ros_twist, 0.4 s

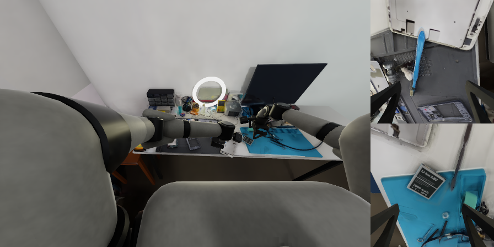R 515 -362 84, 0 1 -100, 99 -16 -1, 89. L 466 -131 75, 29 -10 -95, -90 29 -31, 89. Base. Camera 66 60 617, 70 0 -71, 0 -100 -1

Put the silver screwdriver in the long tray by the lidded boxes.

right_twist: {linear: {x: 0.000, y: 0.000, z: 0.000}, angular: {x: 0.00, y: 0.00, z: 0.00}}
right_gripper: {position: 0.089}
left_twist: {linear: {x: 0.000, y: 0.000, z: 0.000}, angular: {x: 0.00, y: 0.00, z: 0.00}}
left_gripper: {position: 0.089}
cmd_vel: {linear: {x: 0.049, y: 0.008}, angular: {z: 0.000}}
